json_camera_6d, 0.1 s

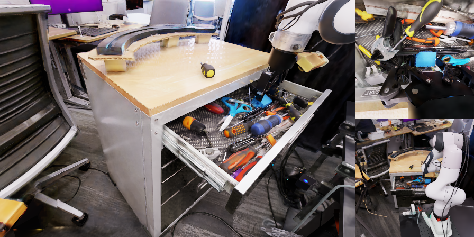R 311 -78 619, -9 78 62, -78 33 -53, 79. Camera 201, 6 -81 -59
{"arm": {"position": [0.311, -0.078, 0.619], "rotation": [0.620, 0.529, -0.580, -0.780, 0.328, -0.534], "gripper": 0.079}}

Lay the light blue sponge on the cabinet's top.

{"arm": {"position": [0.298, -0.069, 0.633], "rotation": [0.618, 0.548, -0.564, -0.779, 0.328, -0.534], "gripper": 0.078}}
